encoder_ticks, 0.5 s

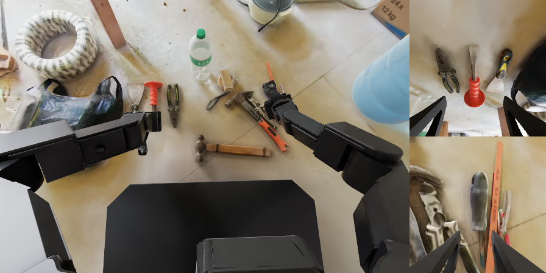R joints -39 28 83 -50 -57 -20 21, 509 -281 65, 56 -8 -82, 30 -91 29, 40. L joints 48 -38 -94 90 -85 -53 21, 417 217 147, 35 2 -94, 0 100 2, 71. Camera 156 42 951, 24 -4 -97, -4 -100 3
1606,2362,2995,1474,1405,1819,2285,40,2593,1620,978,3072,1081,1441,2290,71

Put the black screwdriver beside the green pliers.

1607,2310,2994,1613,1395,1883,2233,41,2593,1620,978,3072,1081,1441,2290,72
